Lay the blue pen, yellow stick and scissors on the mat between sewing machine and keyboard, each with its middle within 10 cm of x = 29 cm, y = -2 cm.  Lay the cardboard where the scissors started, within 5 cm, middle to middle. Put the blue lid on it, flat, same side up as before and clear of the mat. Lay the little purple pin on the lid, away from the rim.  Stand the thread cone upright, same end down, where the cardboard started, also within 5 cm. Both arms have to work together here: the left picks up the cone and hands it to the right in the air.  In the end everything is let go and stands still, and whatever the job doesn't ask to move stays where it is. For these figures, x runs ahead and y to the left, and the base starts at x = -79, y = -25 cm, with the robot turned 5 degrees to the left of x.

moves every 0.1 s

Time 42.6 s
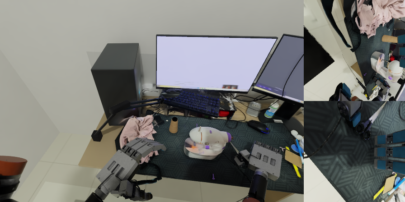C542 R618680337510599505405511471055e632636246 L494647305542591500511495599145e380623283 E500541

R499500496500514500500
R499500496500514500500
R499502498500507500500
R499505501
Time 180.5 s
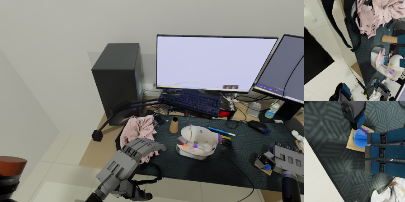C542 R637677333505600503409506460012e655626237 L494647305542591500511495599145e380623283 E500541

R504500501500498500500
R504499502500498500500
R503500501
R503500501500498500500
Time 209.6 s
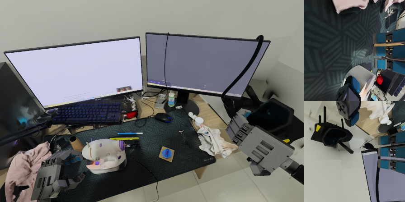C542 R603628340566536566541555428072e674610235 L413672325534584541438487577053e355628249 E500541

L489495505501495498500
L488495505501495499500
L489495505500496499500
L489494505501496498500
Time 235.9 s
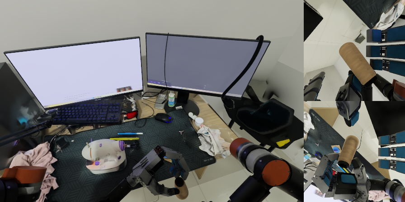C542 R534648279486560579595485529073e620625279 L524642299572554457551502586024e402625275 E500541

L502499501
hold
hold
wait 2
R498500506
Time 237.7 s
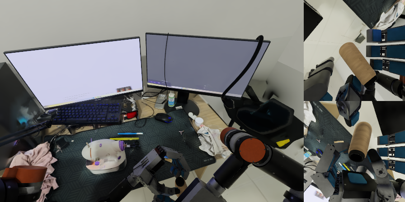C542 R529649294487560579594483529067e616620285 L525641299572554456551502586024e402625275 E500541

R498500507
R498500506
R499500504
R499500504e502494506
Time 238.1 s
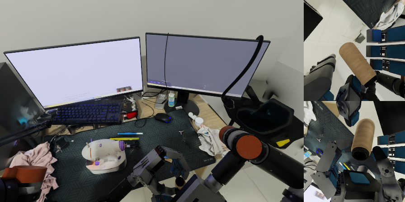C542 R528649296487560579594483529067e616620286 L525641299572554456551502586024e402625275 E500541

R498499505e502493507
R499500505
R499500504
R499500503
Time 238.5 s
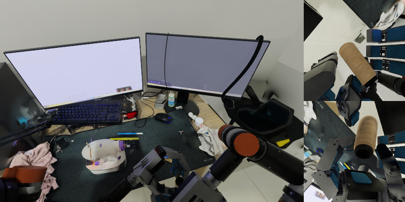C542 R528649298487560579594483529067e616618288 L525641299572554456551502586024e402625275 E500541

R499500503
R499500503
R499500502
R499499502
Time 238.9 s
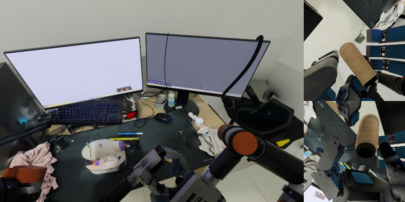C542 R527650299487560579594483529067e616618288 L525641299572554456551502586024e402625275 E500541

R499499503
R500500503e502495505
R500500502e502494505
R500500502500500499500
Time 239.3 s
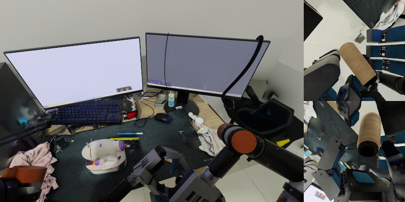C542 R527650300487560579594483529067e616616289 L525641299572554456551502586024e402625275 E500541

R499500501500500499485
R498500500500500500485
R498500499
R498500499500500500494
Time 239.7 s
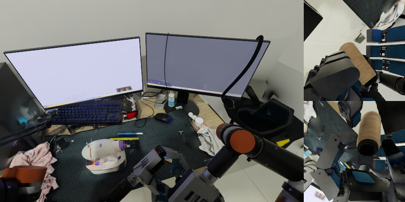C542 R526650300487560579594483529050e616616290 L525641299572554456551502586024e402625275 E500541

R498500499500500500494
R498500500
R499500500500500500493
R500500500500500500492
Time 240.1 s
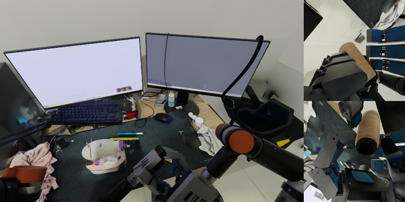C542 R526650300487561579594483529039e615616290 L525641299572554456551502586024e402625275 E500541

hold
hold
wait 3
R500499500500500500493
R500499500500500500493
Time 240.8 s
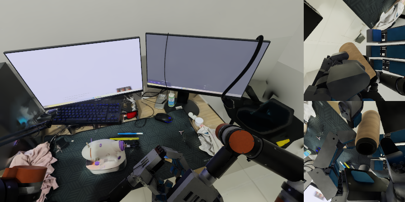C542 R526650300487561579594483529034e615616290 L525641300572554457551502586024e402625275 E500541

hold
hold
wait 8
L499499499500501500533
L499497498500501500533
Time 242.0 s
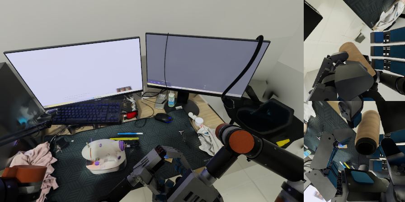C542 R526650300487561579594483529031e615616290 L525641299572554456551502586044e402625275 E500541

L499498499500500500513
hold
L496497502
L492494504
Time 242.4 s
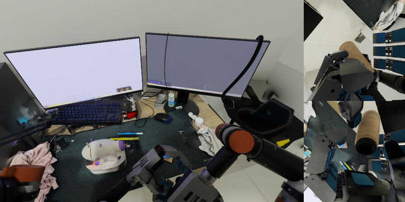C542 R526650300487561579594483529031e615616290 L523640300572554456552502586051e400625276 E500541

L490493505
L490493505
L489494505
L488494505
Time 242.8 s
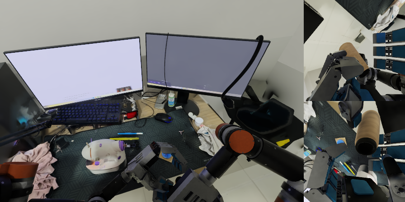C542 R526650300487561579594483529031e615616290 L519637301572554456552502586051e394624278 E500541

L489493505e486501500
L489493504e486501499
L488494504
L489495504
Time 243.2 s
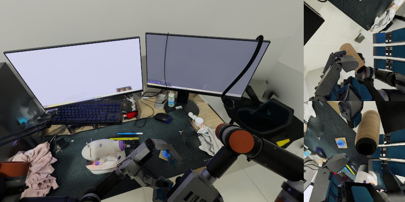C542 R526650300487561579594483529031e615616290 L514634303572554456552502586051e389624278 E500541

L489495503500498500500
L490496501500497500500
L491497499500497500500
L491497499500497500500
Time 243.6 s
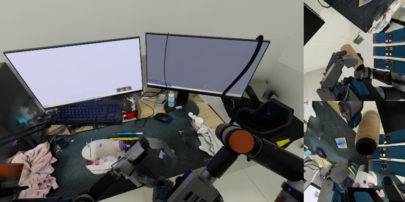C542 R526650300487561579594483529031e615616290 L510632303573554459548501588051e384625277 E500541

L492497500500497500500
L493497500
L495498499499499500500
L496498500499498500500
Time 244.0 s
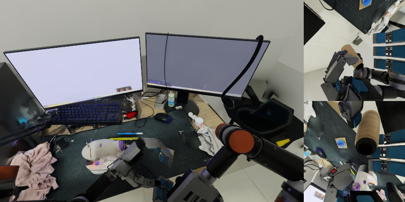C542 R526650300487561579594483529031e615616290 L507631303574554461545502589051e381625275 E500541

L495498500
L495498499500498500500
L495499499
L496499499
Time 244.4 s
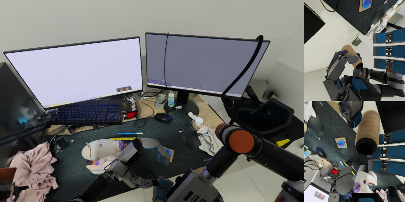C542 R526650300487561579594483529031e615616290 L505630303575554463543502590051e379626274 E500541

L497499500500499500500
L497499500
L497499500500499500500
L497499500
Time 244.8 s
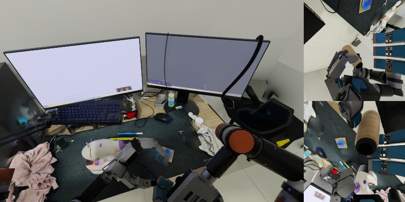C542 R526650300487561579594483529031e615616290 L504630303576554464542502591052e378626273 E500541

L497499499500499500500
L498499500
L498499500499499500500
L498499500
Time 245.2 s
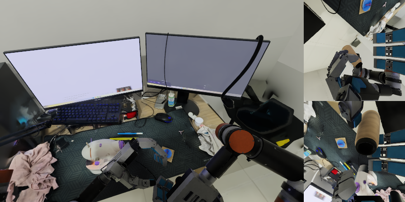C542 R526650300487561579594483529031e615616290 L503629303576554465540502591052e377626273 E500541

L498499499
L498499500500499500500
L497499500
L497499499e498497504
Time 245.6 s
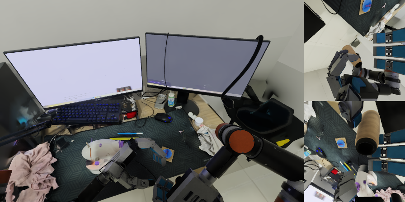C542 R526650300487561579594483529031e615616290 L502629303577554466540502592052e376626272 E500541

L498500500500499500500e499497505
L498499500
hold
hold
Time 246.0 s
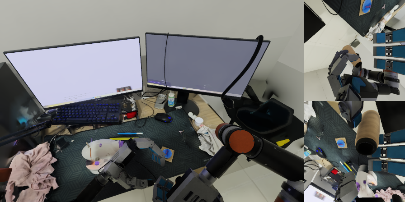C542 R526650300487561579594483529031e615616290 L501629302577554466539502592052e375626274 E500541

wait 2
R503501505500502500500
R507501510500504501500
R508501511501505501500
R508501511501505500500
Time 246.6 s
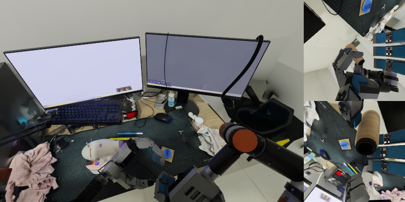C542 R529650304492560580596483523031e618616289 L501629302577554466539502592052e375626274 E500541

R506501508501504500500
R505501508501504501500
R506501510500504501500
R507502511500505501500
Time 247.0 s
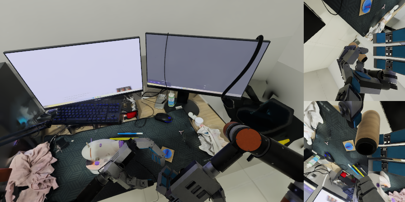C542 R531651308495559581597484517031e620617289 L501629302577554466539502592052e375626274 E500541

R507502512501505501500
R508501511501505501500
R508501511501505501500
R505502508500503500500
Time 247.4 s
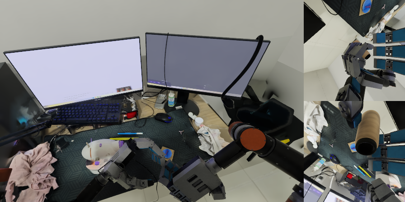C542 R534651313501558582599485509031e624618287 L501629302577554466539502592052e375626274 E500541

R504502508500503500500
R506501511501505501500
R507502512501505501500
R506502512500505501500
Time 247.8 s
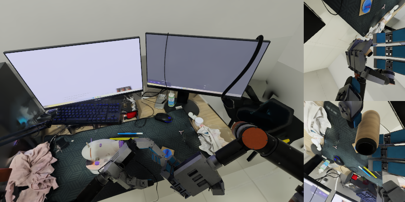C542 R536652318506557582599487502031e626618286 L501629302577554466539502592052e375626274 E500541

R506502511500505501500
R507502511501505501500
R507502512501505501500
R504501507
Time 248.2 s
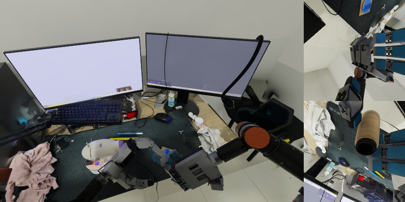C542 R539653323511556582599488495031e628619285 L501629302577554466539502592052e375626274 E500541

R503502507500503500500
R505503511500505500500
R506502512501505501500
R505502512501505501500
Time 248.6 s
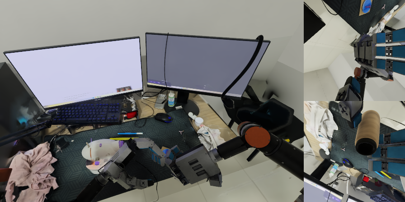C542 R541654327516556581599489488031e629619285 L501629302577554466539502592052e375626274 E500541

R506503511500505501500
R506503511501505501500
R505503512501505501500
R503501507
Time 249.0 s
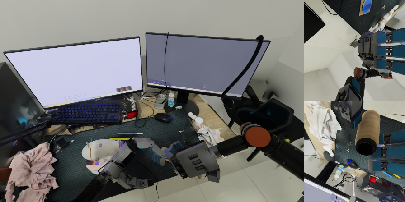C542 R543655332521555581598491481031e630620284 L501629302577554466539502592052e375626274 E500541

R503501507500503500500
R504503511501505500500
R505503512501505501500
R505503512500504501500
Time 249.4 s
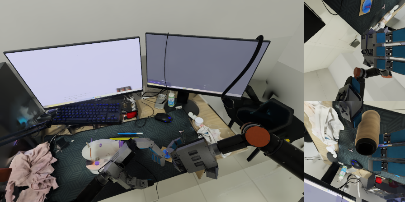C542 R545656337526555579596492474031e631620283 L501629302577554466539502592052e375626274 E500541

R505503512500505501500
R504503512501505501500
R504503512501505500500
R503502507500503500500
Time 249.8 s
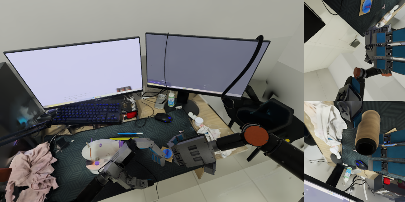C542 R547657342531554578594493467031e631620283 L501629302577554466539502592052e375626274 E500541

R502502508500502501500
R503503511501504501500
R504503512501505501500
R504503512500505501500
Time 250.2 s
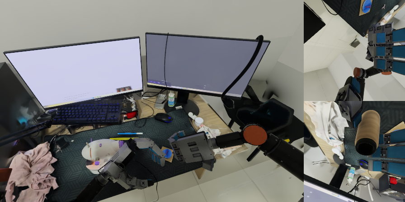C542 R548659347535554576592495461031e630620283 L501629302577554466539502592052e375626274 E500541

R504503512500505501500
R503503512501505501500
R503503512501505500500
R503504512501505500500
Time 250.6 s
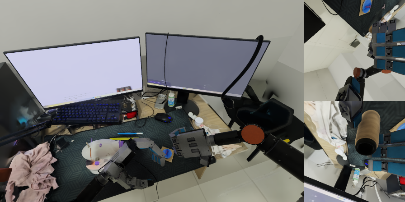C542 R549660352540554574589496455031e630620283 L501629302577554466539502592052e375626274 E500541

R503504512501504501500
R503504512500504501500
R503503512500505501500
R502503512501505501500
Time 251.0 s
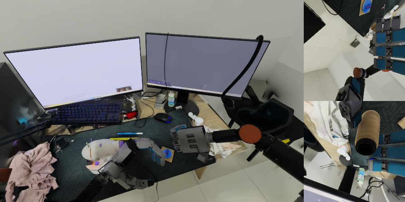C542 R551661357545554572586498449031e628621283 L501629302577554466539502592052e375626274 E500541

R502504512501505501500
R502502508500503500500
R502502507500503500500
R501503510501503501500
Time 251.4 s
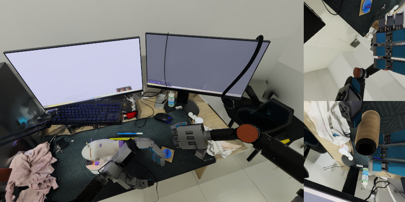C542 R552663362549553569582499443031e627621284 L501629302577554466539502592052e375626274 E500541

R501503509501503501500
R501503507500503501500
R501502507500503500500
R501502507
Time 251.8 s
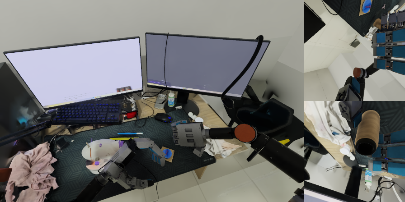C542 R552664365551553567579500439031e625621284 L501629302577554466539502592052e375626274 E500541

R501502506500502500500
R501501505
R501501504501501501500
R500501504501502501500
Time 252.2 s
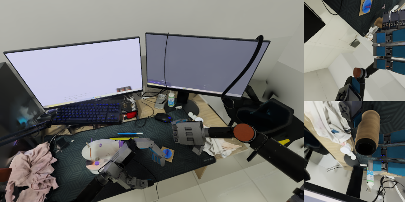C542 R553664368552553567578501438031e624621284 L501629302577554466539502592052e375626274 E500541

R500502503
R500501503500501500500
R501500503
R501500503500501500500
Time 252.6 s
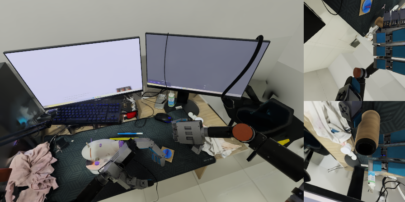C542 R553665369554553565577501436031e623620285 L501629302577554466539502592052e375626274 E500541

R500501503
R500501503500501500500
R500500502
R500500502
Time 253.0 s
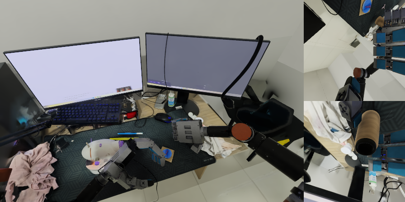C542 R553666370555553564576501435031e623620285 L501629302577554466539502592052e375626274 E500541

R500501502500501500500
R500501502
R500500502500501500500
R500500502
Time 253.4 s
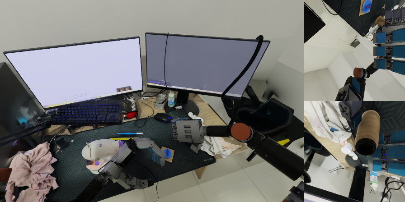C542 R553666372556554564575501434031e622620285 L501629302577554466539502592052e375626274 E500541

R500501502
R500501502501501501500
R500500502
R500501501
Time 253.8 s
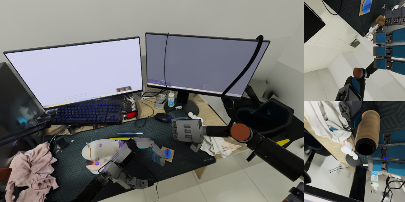C542 R553666372556553564574502433031e622620285 L501629302577554466539502592052e375626274 E500541

hold
hold
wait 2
R500504501
R500508501
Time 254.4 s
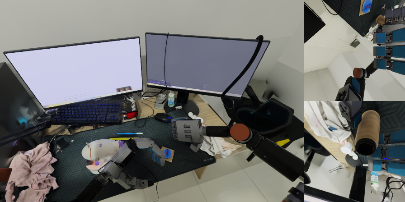C542 R553667373556553564574503433031e621621285 L501629302577554466539502592052e375626274 E500541

R500510499
R500510499
R500509500
R500508500
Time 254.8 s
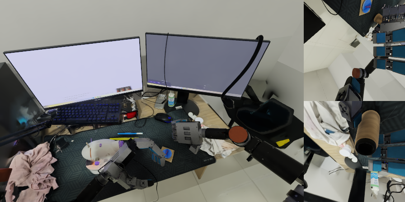C542 R553671373556553564574503433031e620622284 L501629302577554466539502592052e375626274 E500541

R501504498500500500540
R502501497500500500540
R502500499500500500515
hold
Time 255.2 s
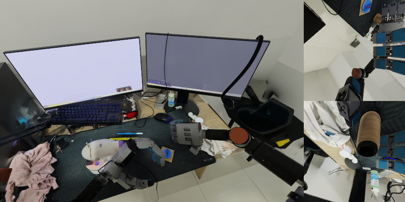C542 R554672372556553564574503433064e620623283 L501629302577554466539502592052e375626274 E500541

R498497495
R495494491
R496496494
R496496494
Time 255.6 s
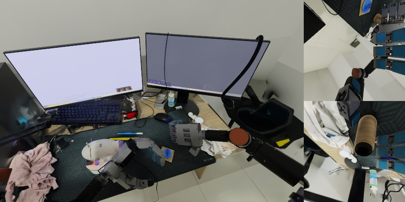C542 R552670370556553564574503433064e621623282 L501629302577554466539502592052e375626274 E500541

R495494491
R497496495
R496495495
R494493492
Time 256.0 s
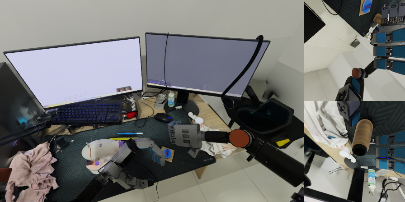C542 R550668366556554563574503433064e622622282 L501629302577554466539502592052e375626274 E500541

R493492492
R494493494
R495493494
R494492493
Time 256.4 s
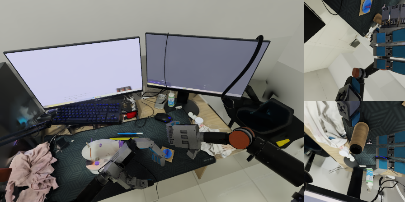C542 R547665363556554563574503433064e623622283 L501629302577554466539502592052e375626274 E500541

R493492493
R494494494
R494493494
R493492492
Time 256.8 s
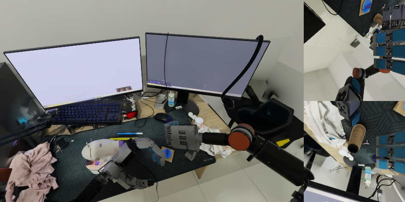C542 R544662360556554563574503433064e623621284 L501629302577554466539502592052e375626274 E500541

R493492492
R494493494
R497496498
hold
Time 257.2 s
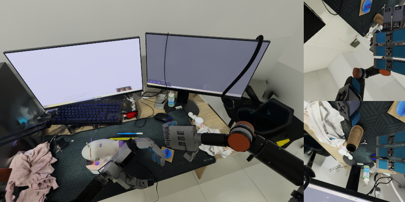C542 R543659358556553564574503433064e622621284 L501629302577554466539502592052e375626274 E500541

hold
hold
hold
hold
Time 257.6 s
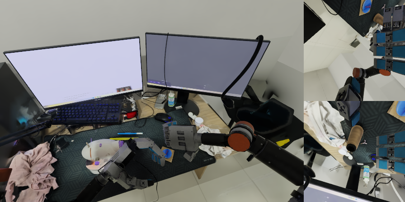C542 R543659358556553564574503433064e622621284 L501629302577554466539502592052e375626274 E500541

hold
hold
hold
hold
